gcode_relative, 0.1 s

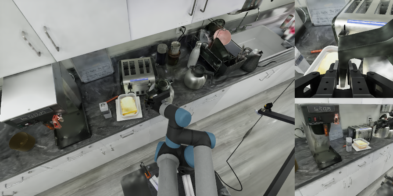R 165 -354 234, 37 -76 -53, -93 -33 -19, 11. Camera 282 77 989, -13 -50 -85, -97 26 0

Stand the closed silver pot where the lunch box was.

G91 G1 X-24.2 Y-8.4 Z-8.7 A-0.2 B0.0 C-1.1 S0.3
